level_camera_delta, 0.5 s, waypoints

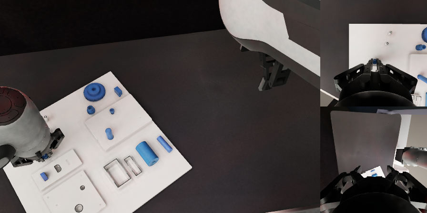R 173 482 381, 1 100 3, 23 2 -97, 85. L -292 758 324, -13 98 17, 80 0 60, 13. Camera 797, 0 85 52, 100 0 0

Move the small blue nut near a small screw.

L500500500487500490487
